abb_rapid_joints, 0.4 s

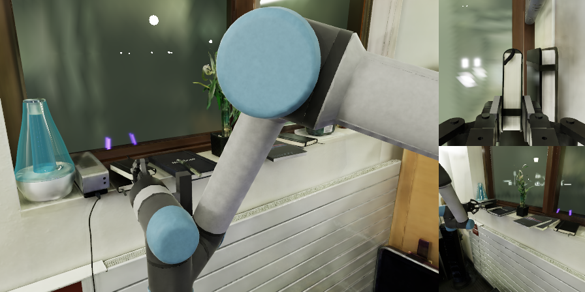R joints -147 -17 82 -245 -133 90, 647 381 45, 99 -17 -1, -1 0 -100, 17. Camera -20 620 312, 79 -56 -27, -58 -82 0
MoveAbsJ [-146.9,-16.6,82.2,-245.3,-132.9,90.2], vmax, fine, tool0;
g_MoveTo 16.6;

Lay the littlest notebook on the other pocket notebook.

MoveAbsJ [-146.9,-16.2,82.0,-245.4,-132.9,90.3], vmax, fine, tool0;
g_MoveTo 0.2;
